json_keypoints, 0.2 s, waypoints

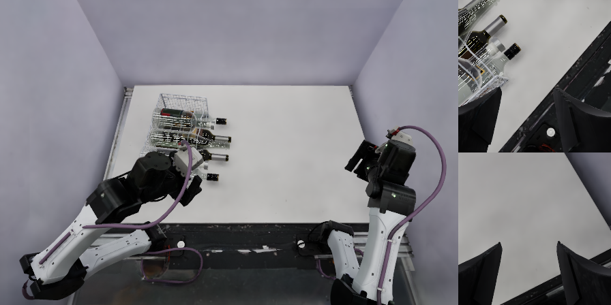R 194 -374 261, 74 -31 -60, -46 -88 -10, 65. L 137 151 276, 54 -61 -58, -75 -66 -1, 66. Camera -158 46 961, 49 -1 -87, -1 -100 0
{"right": {"points": [105.0, -336.6, 332.3, 213.2, -336.6, 265.0, 174.0, -412.1, 256.4]}, "left": {"points": [72.1, 223.7, 345.5, 104.3, 122.4, 275.1, 169.0, 178.7, 275.9]}}

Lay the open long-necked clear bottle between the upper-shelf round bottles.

{"right": {"points": [103.4, -344.3, 342.6, 210.9, -344.7, 274.3, 174.3, -421.6, 270.5]}, "left": {"points": [72.2, 223.7, 345.5, 104.3, 122.4, 275.1, 169.0, 178.8, 275.8]}}
